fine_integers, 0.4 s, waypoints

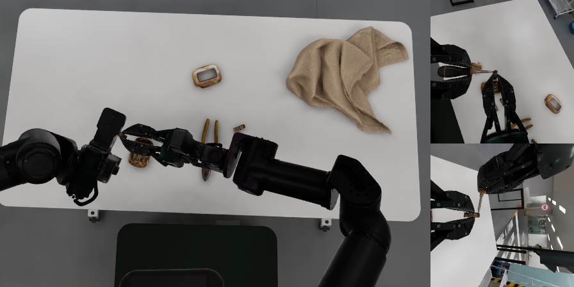R 422 165 158, 27 93 -24, 96 -28 -3, 11. L 367 203 184, 29 7 -95, -37 -91 -18, 18. Camera 180 -61 1291, 20 0 -98, 2 -100 0
42177,16515,15810,-16204,-11867,-12456,1138,36719,20339,18449,-29182,6048,-4166,1815

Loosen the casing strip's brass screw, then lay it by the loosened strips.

42011,16564,15790,-16165,-11875,-12422,0,37196,20249,18530,-29179,6006,-4250,0
